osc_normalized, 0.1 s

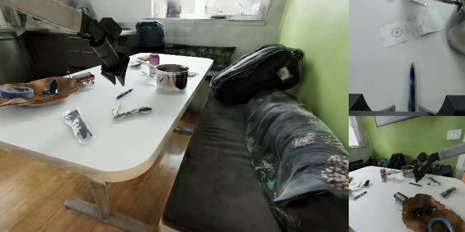R 576 127 61, 59 27 -76, 39 -92 -3, 40. Camera 190 -508 299, 68 55 -48, 65 -76 4

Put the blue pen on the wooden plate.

[0.000, 0.000, 0.000, -0.001, 0.005, 0.001, -0.07]
